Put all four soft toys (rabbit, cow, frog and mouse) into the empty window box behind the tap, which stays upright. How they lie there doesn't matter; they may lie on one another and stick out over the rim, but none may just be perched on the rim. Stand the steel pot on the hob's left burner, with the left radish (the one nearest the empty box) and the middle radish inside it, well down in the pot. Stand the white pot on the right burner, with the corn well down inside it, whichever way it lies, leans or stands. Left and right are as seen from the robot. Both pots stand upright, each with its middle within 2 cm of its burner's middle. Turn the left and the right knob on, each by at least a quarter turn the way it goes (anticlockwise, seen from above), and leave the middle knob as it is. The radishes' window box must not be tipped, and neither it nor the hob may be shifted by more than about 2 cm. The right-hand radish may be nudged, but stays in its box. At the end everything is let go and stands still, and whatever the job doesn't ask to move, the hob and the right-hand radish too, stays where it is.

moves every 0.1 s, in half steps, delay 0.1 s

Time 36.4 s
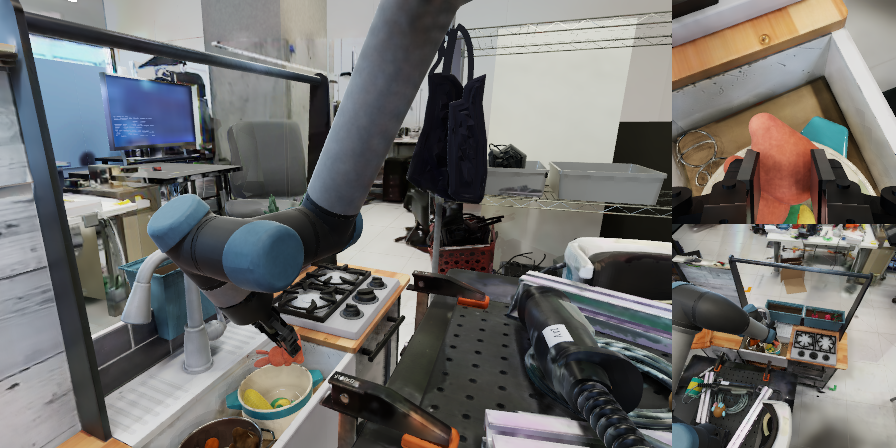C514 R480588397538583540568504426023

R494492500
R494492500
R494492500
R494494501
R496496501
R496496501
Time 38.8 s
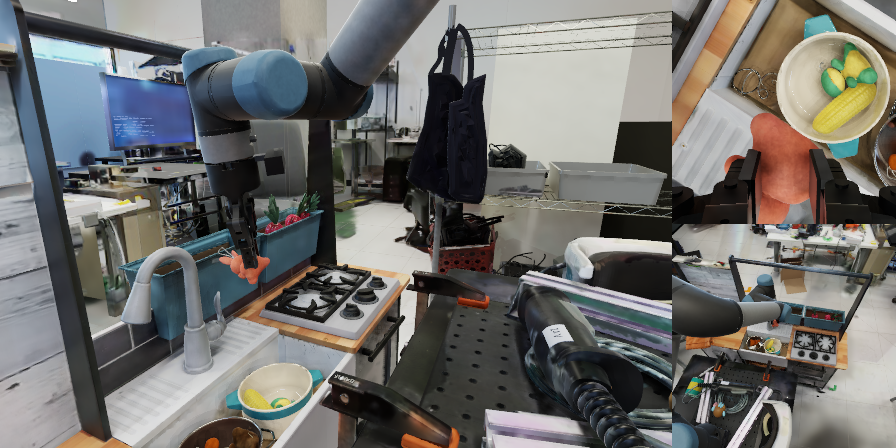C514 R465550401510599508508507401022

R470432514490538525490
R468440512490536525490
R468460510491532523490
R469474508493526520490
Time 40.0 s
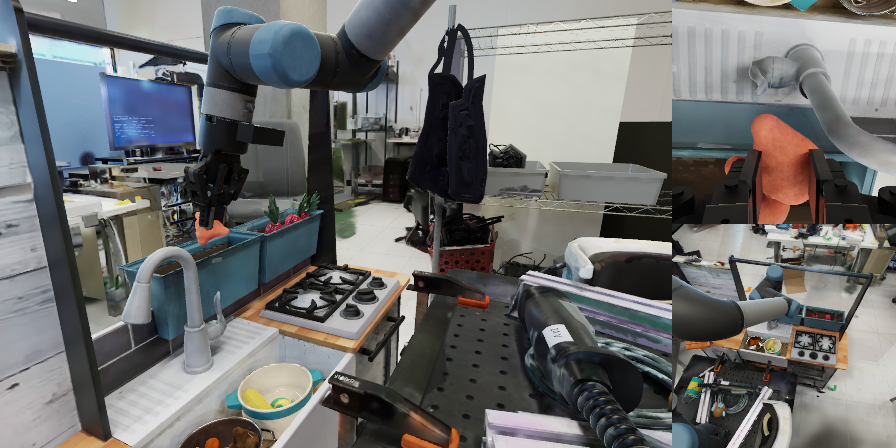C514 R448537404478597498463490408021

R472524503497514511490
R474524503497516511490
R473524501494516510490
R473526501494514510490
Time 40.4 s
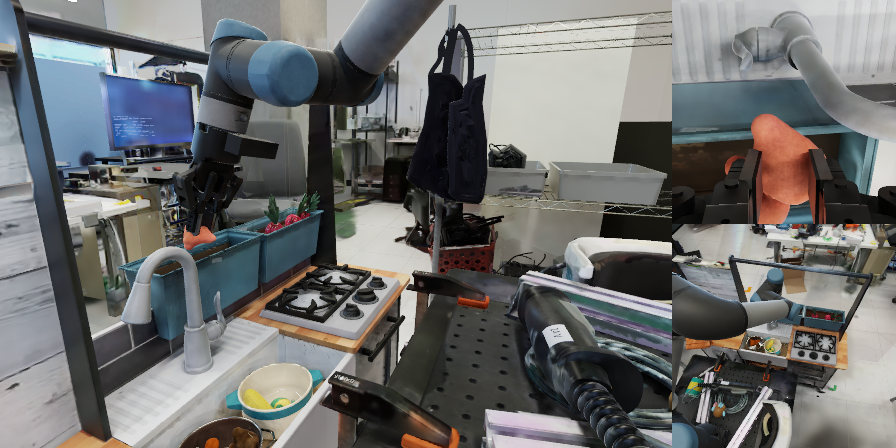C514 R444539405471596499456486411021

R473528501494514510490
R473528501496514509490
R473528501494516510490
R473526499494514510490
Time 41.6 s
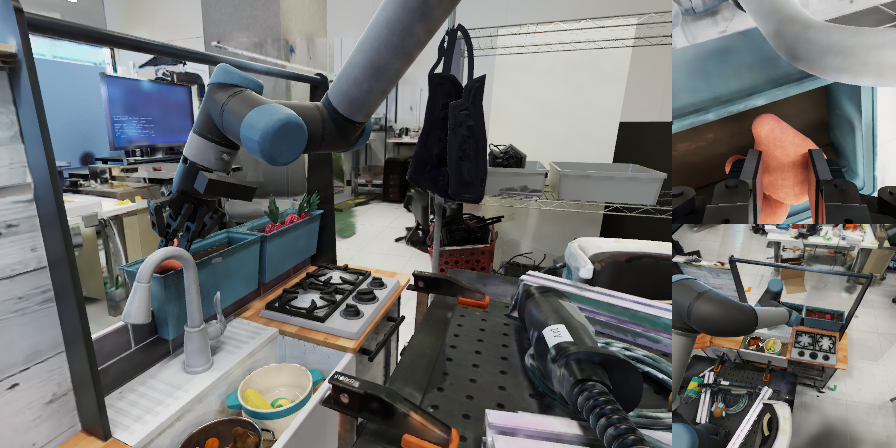C514 R431551405457590500442473423021

R498516500500500500540
R500510500500500500540
R502510500500500498532
R502510500500500498519
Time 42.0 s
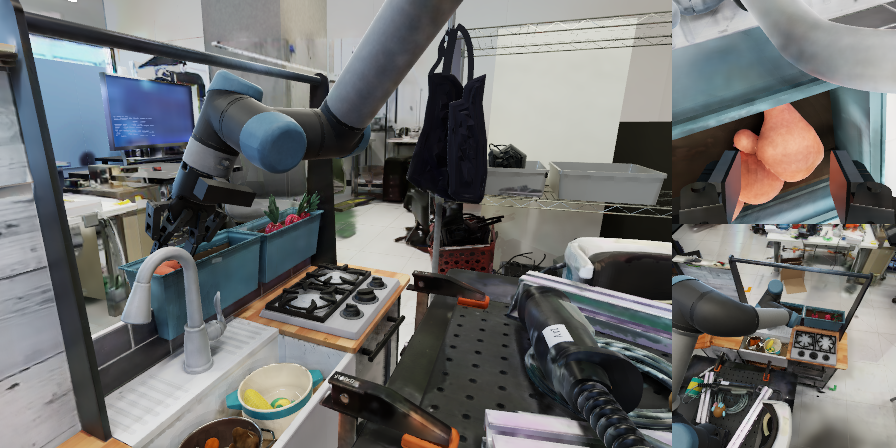C514 R431552406457590500442473423049

R501510498500500498507
R502506500
R502504500
hold
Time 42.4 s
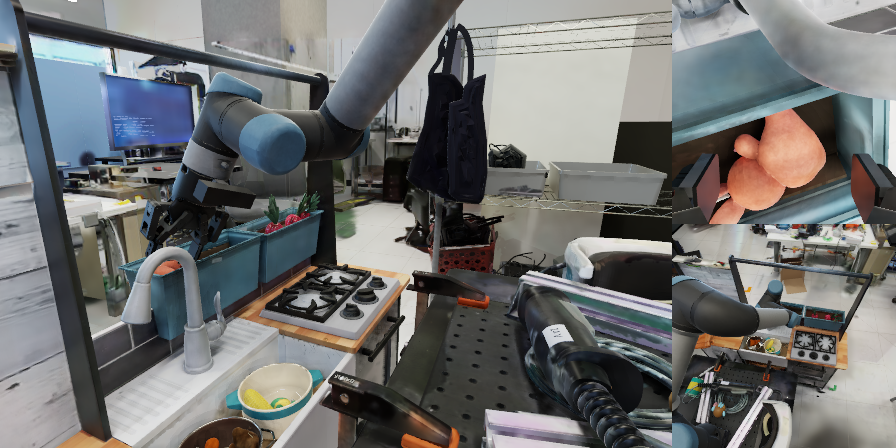C514 R431553406458591500442473423062

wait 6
R500486500
R500472500
R518450506
R538438511
R567430518
R582430522
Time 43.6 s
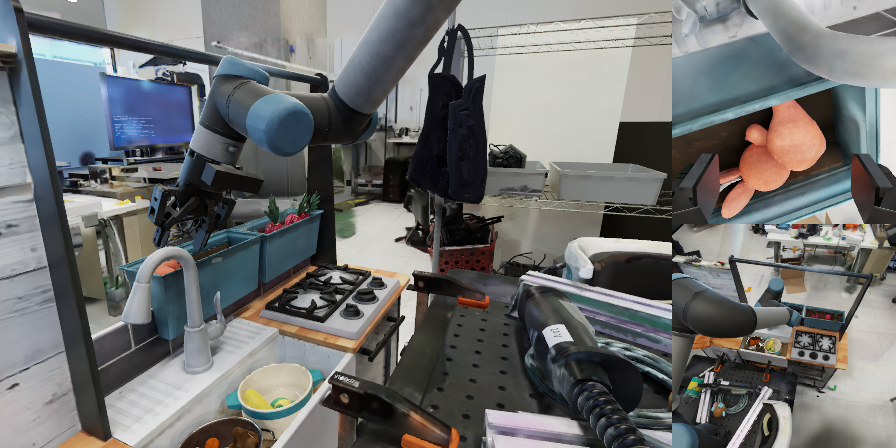C514 R435546406458591500442473423062

R583436524
R571442521
R540462512
R516478506
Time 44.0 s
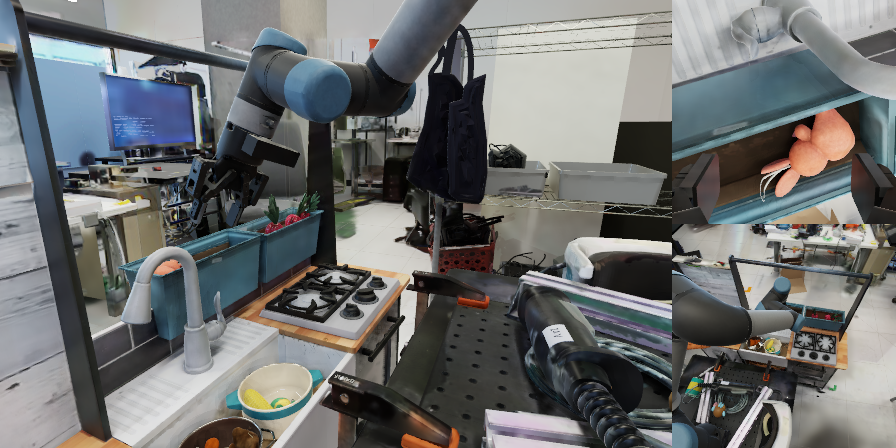C514 R449537410458591500442473423062

R499490502
R498492500
R498492500
R498492500
R499494502
R500494500
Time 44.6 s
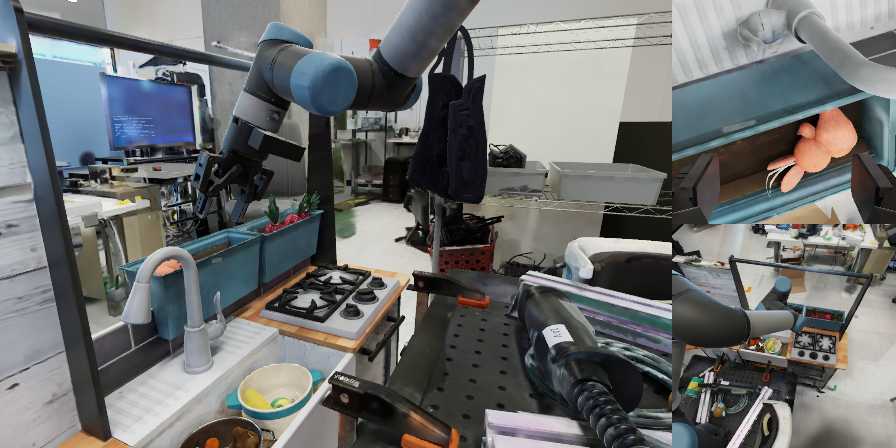C514 R450536410458591500442473423062

R500496500
hold
hold
hold
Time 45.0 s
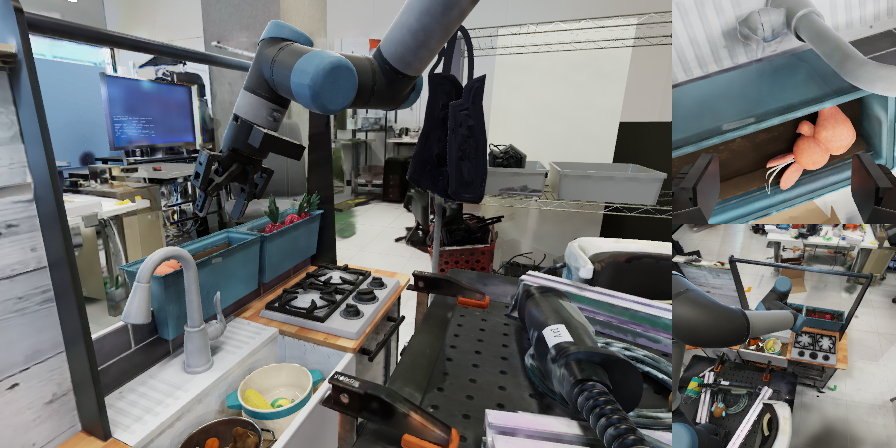C514 R450535410458591500442473423062

R506532492497504495500
R527616470488516476500
R560718437482530453500
R597786405481540435500
R572698428489528455500
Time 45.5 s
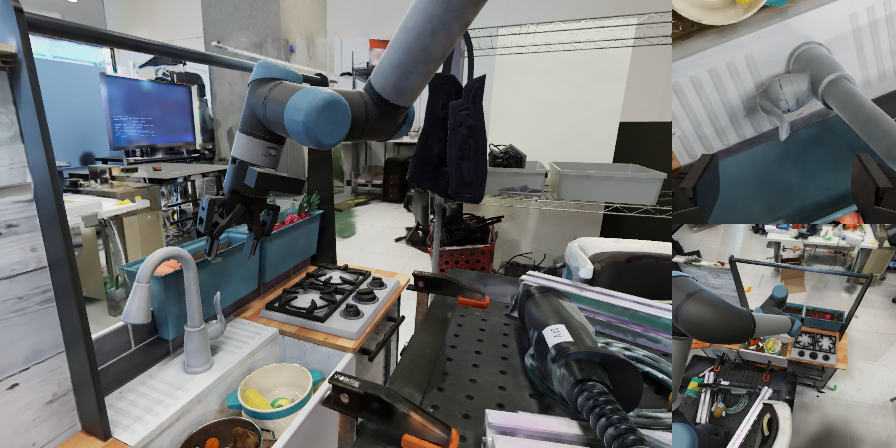C514 R457559404475597498429480432062

R585682422493526456500
R587662422497524457500
R595664418497522455500
R547576459500510477500
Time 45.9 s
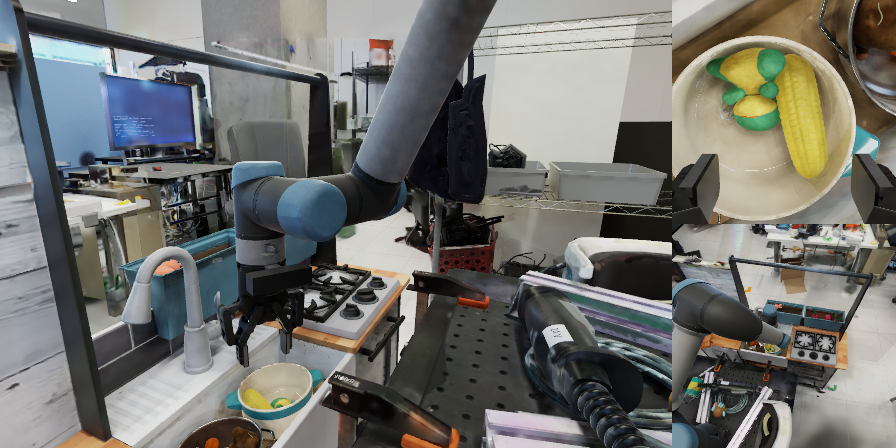C514 R475596388507600496414503449062

R515522486499502494500
R503506495
R503506495
R503506495
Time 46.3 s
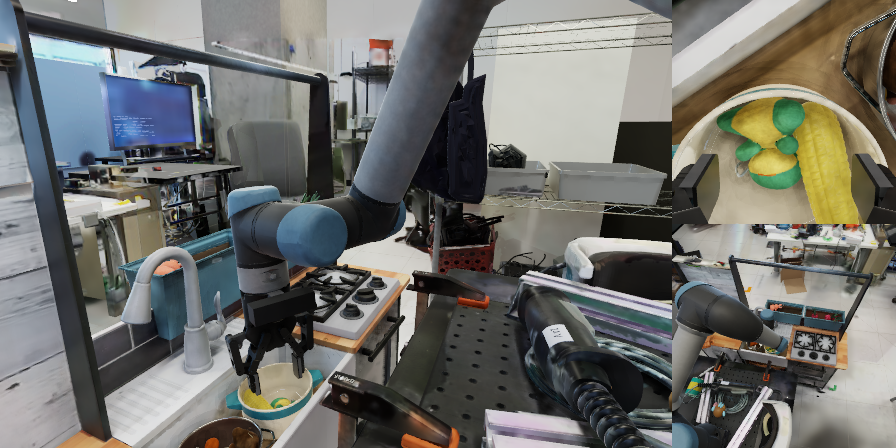C514 R476599387509599495414505449062

R503504495
R503504497
hold
hold
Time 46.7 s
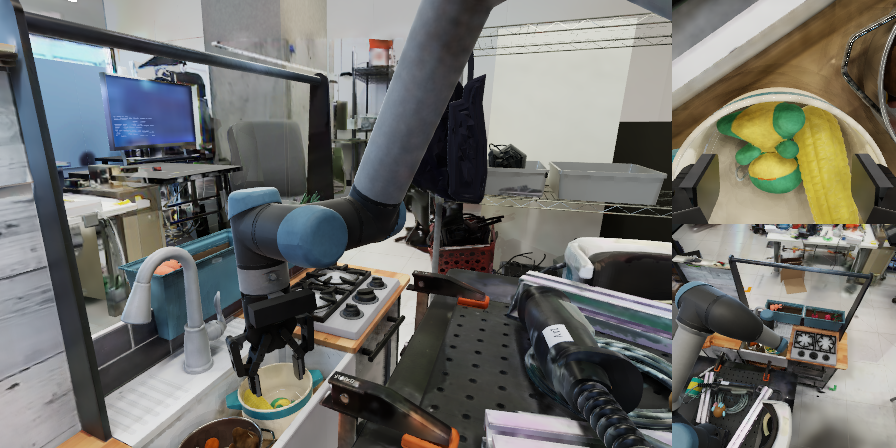C514 R477599386509599495414505449062

hold
hold
R502510501502492500460
R505520505501484498460
R507528504503478497460
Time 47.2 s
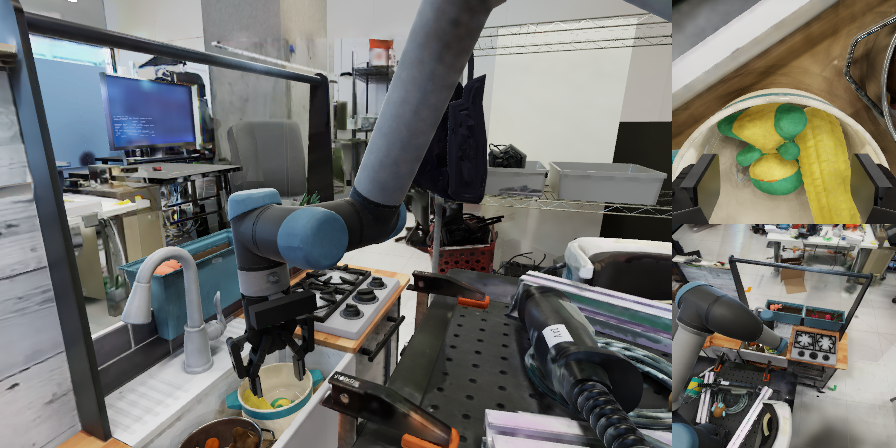C514 R477600386509599496415506447054

R505528505503478497460
R503528503502486500470
R503528503500494500479
R502526501500500500490
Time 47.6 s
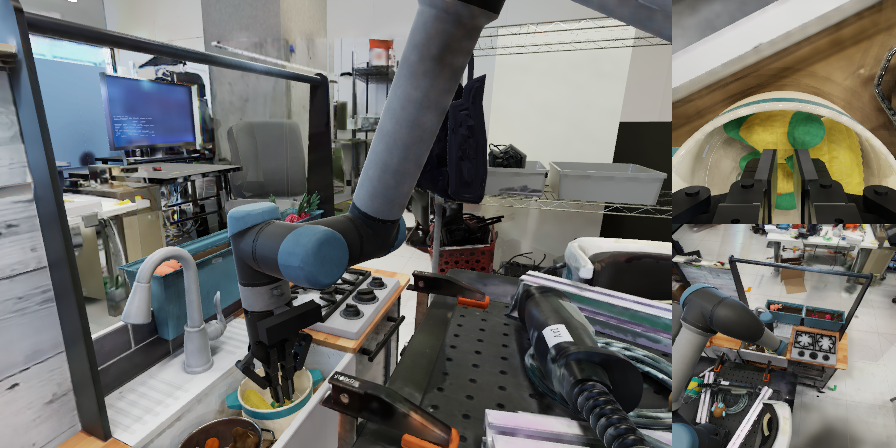C514 R478605387511599498422508438006

R500526502
R499516502
R499508502
R501500504498484500499
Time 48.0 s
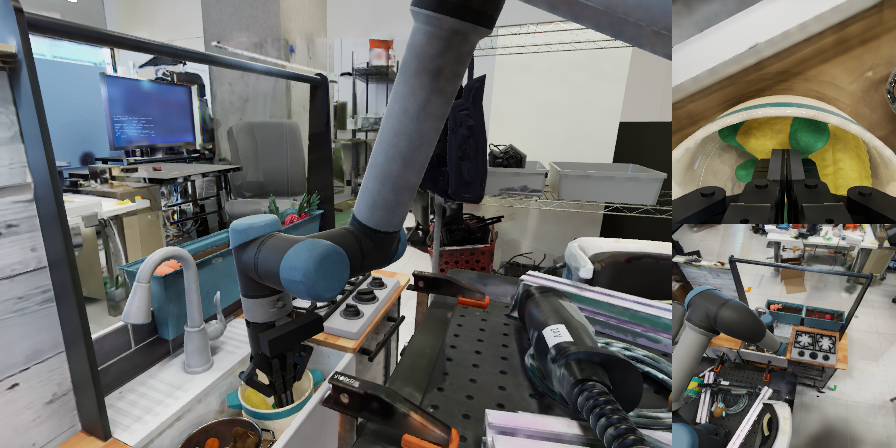C514 R479609387511599498422508438001

R506500507496468501499
R508500508494456501499
R508500508494456501499
R506500509494454501499
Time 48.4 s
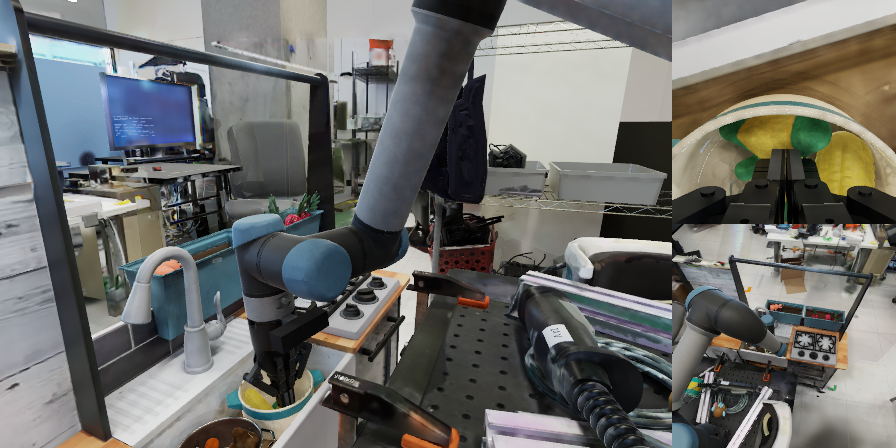C514 R479609388511599498435506424001

R507498511496454501499
R507498513496454501499
R507498513496456501499
R505500513494456501499
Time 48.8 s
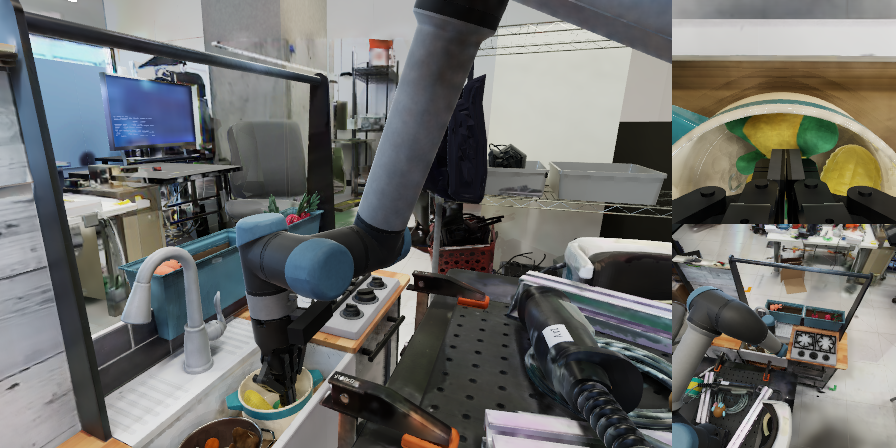C514 R480609389511599498460503408001

R505500513494456501499
R503500514494456500499
R503498514496454499499
R501500512496454501499
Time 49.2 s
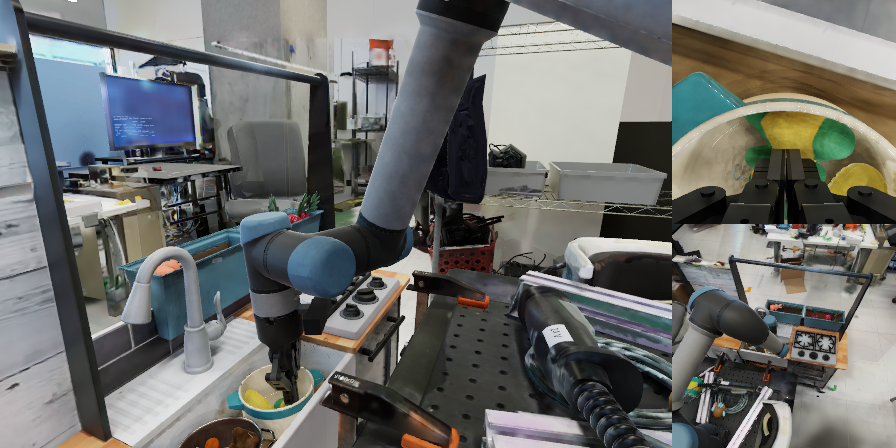C514 R481609391511599498487499401001

R501500512496454501499
R499500513494456501499
R499500513494456500499
R499500513494456501499
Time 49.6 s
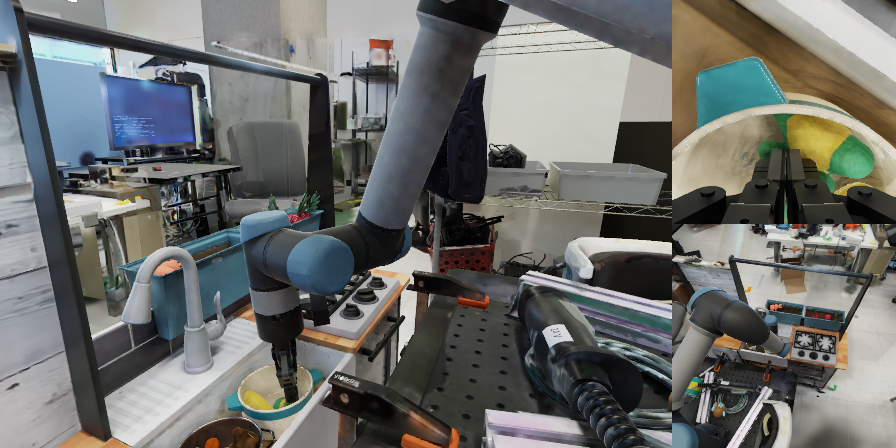C514 R481609393511599498516496401001

R497500513496456501499
R495500514496456501499
R495502514496454501499
R495502512494454501499
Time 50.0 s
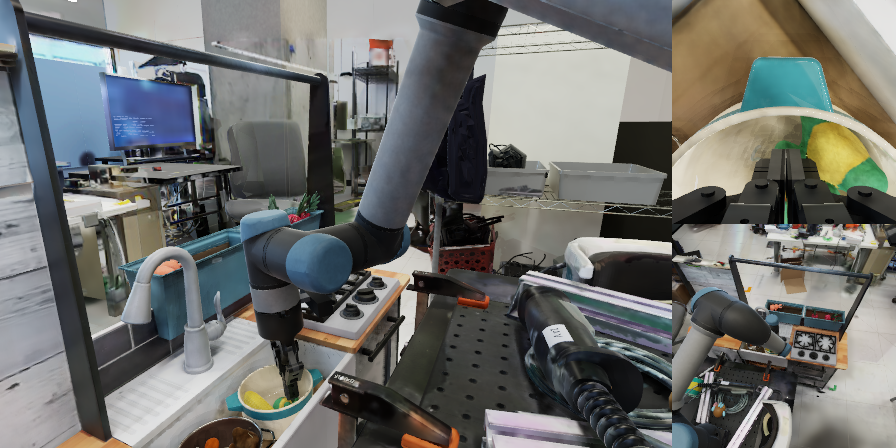C514 R480609395511599498546493412001

R495500512494454501499
R491486506498472500499
R490472502500490502499
R489472499503502503499
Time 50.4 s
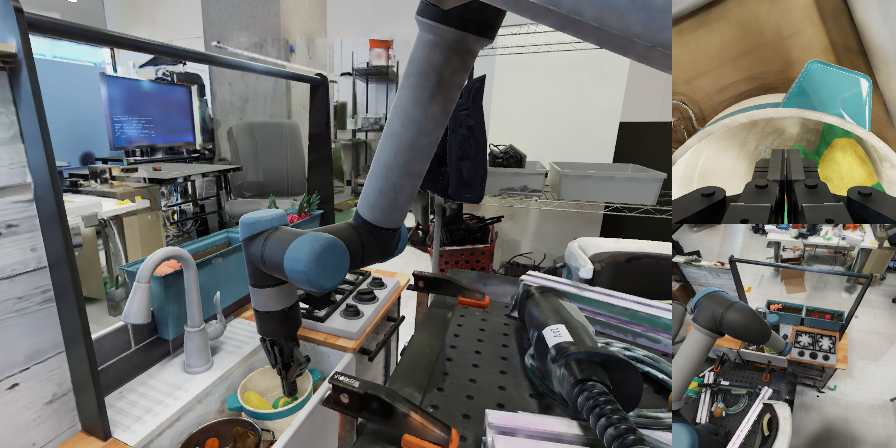C514 R480608396511599498563492423001

R489482497503502505499
R489492497505500503499
R487492497505502503499
R487490499
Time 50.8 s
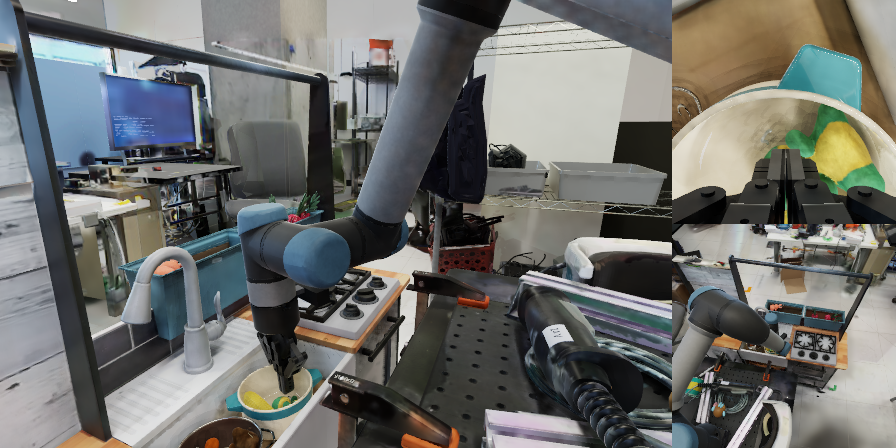C514 R478606395509600500562494422001

R489490499503502503499
R492490500
R492490500503500503540
R490490501503500503540
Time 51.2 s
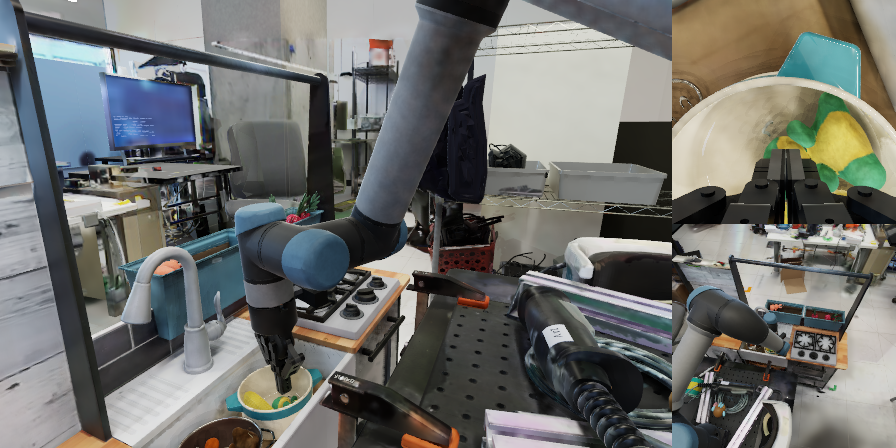C514 R477606394508600501562496421001

R490490501505500503540
R490490501503500503530
R490490501503500503517
R490490501503502503505
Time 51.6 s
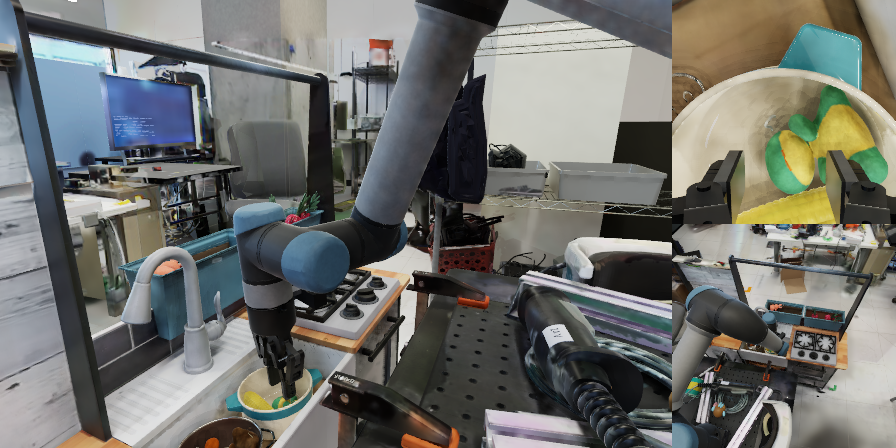C514 R476606394507600503562498421042

R490492501
R492492500
R492490500503500503500
R492490500
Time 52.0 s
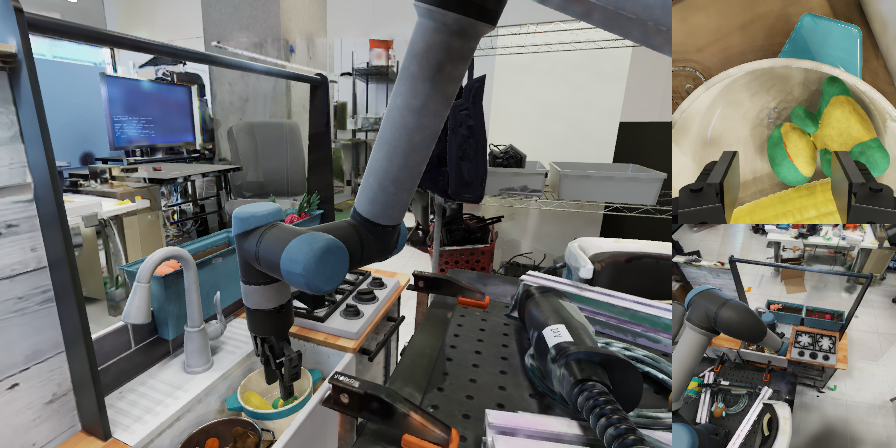C514 R476605393507600504561499421044

R490490501
R492492500
R492492502
R495492503
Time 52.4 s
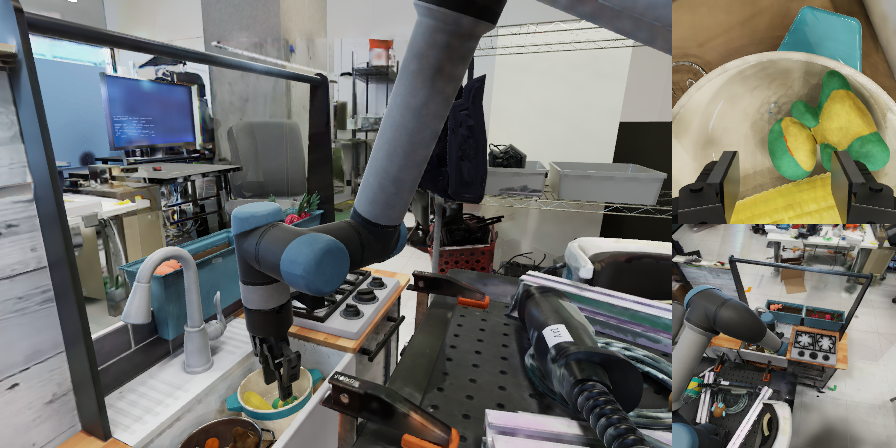C514 R475605393506600504561500421044

R495492503
R495492503
R495494503
R497496503
hold
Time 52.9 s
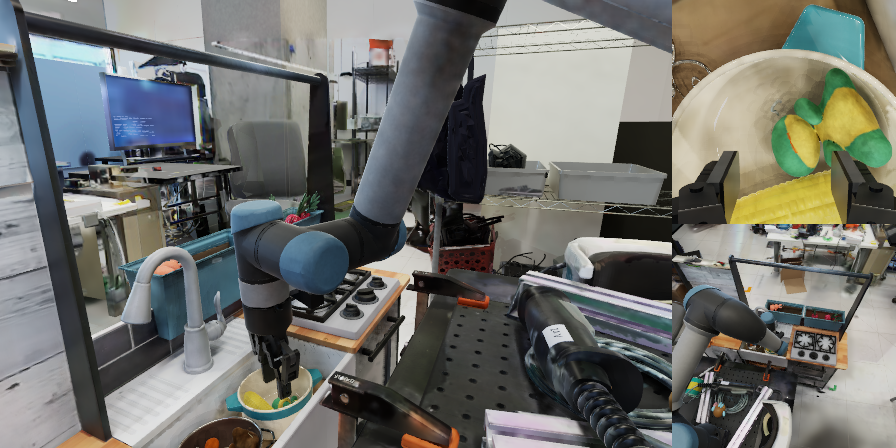C514 R475604393505600505561501421044

hold
hold
hold
R502500493497506497460
R505498486492514492460
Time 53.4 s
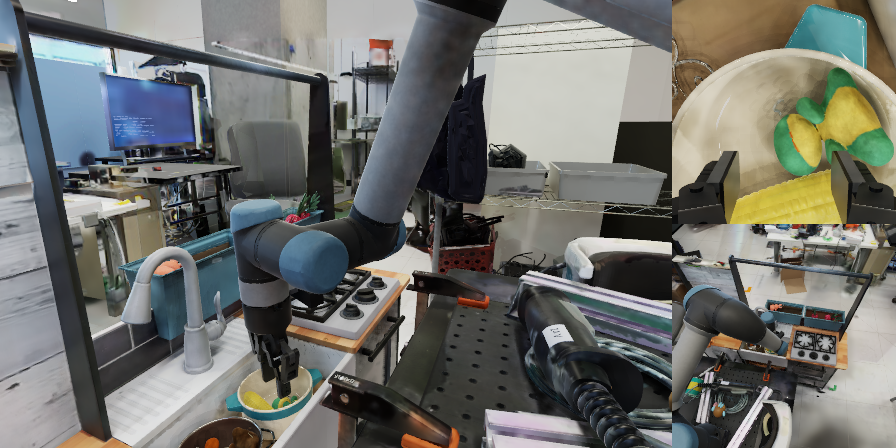C514 R474604393506600504560500420043

R506496482489520488460
R504496483487520489472
R503496481487520489488
R503496481487520489500
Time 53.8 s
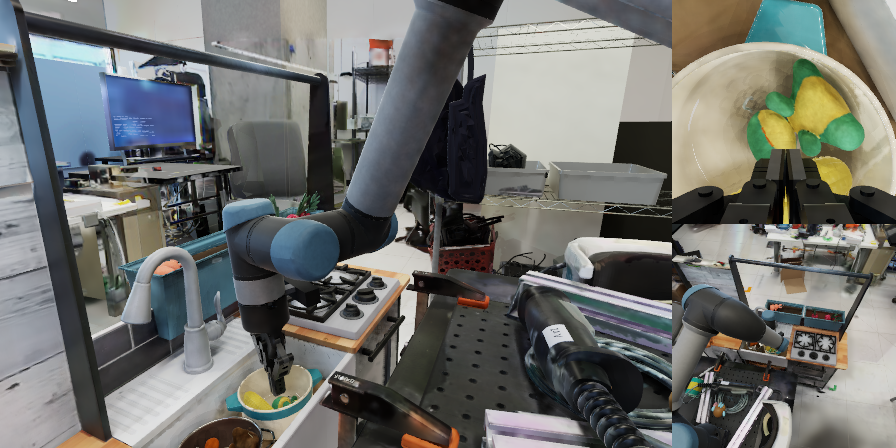C514 R475604390512599497551491414002

R506496482487522489500
R506498482486522487500
R506508484489516490500
R507516486494510493499
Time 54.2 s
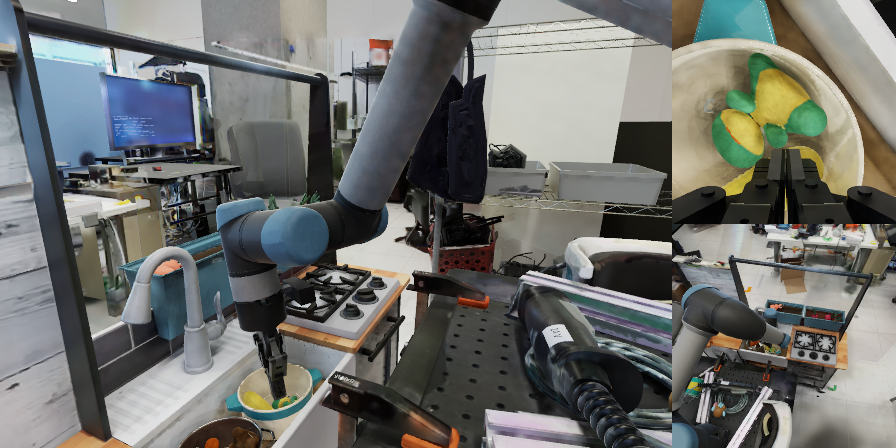C514 R476603387518597486538480410001

R508528490
R508532492
R512530497
R516524500498498500499
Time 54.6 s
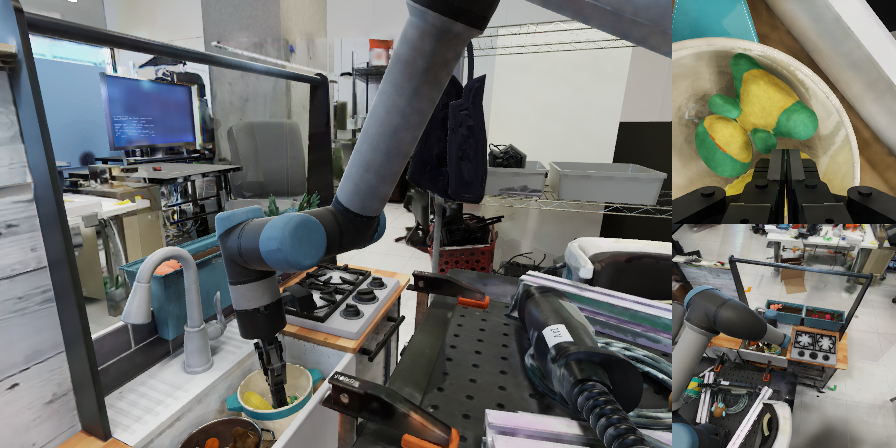C514 R477606385519597485535478409001

R520520505
R520522505498496499499
R518522508498496499499
R519520510
